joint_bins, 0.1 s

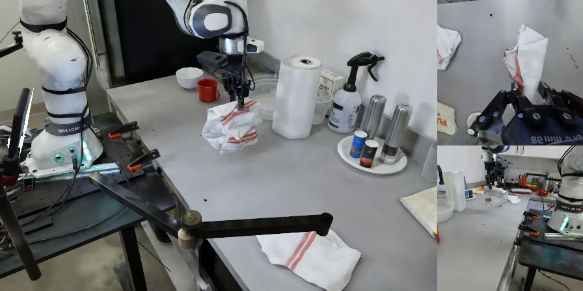R joints 7 5 -24 -138 -14 144 -5, 474 -170 207, -2 -16 -99, 1 99 -16, 44. Camera -96 -997 740, 43 70 -57, 86 -52 0

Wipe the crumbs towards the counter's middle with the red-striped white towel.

128 128 128 128 128 129 128 14
